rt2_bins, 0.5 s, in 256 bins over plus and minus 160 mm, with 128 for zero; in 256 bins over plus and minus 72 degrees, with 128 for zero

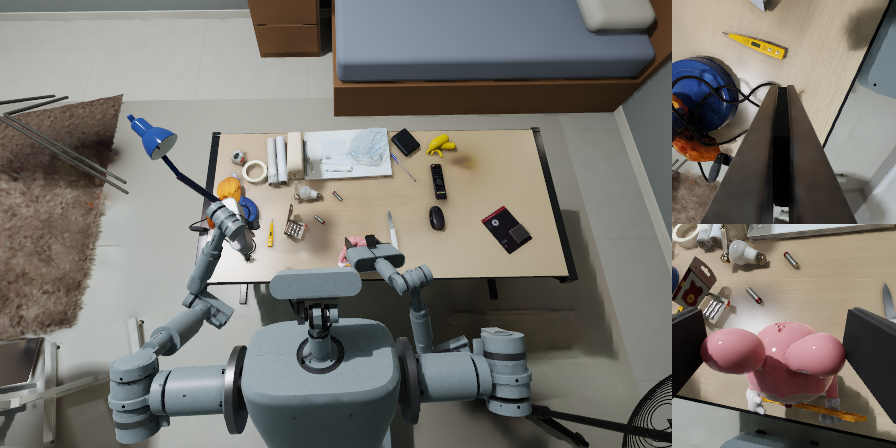R 418 -128 229, 65 25 -72, 14 -97 -21, 82. L 455 236 228, 13 -6 -99, -96 -26 -11, 0. Camera 23 -27 1402, 36 -2 -93, -5 -100 0

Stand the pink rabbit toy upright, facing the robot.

0 129 127 136 128 131 129 0 128 128 128 128 128 128 255
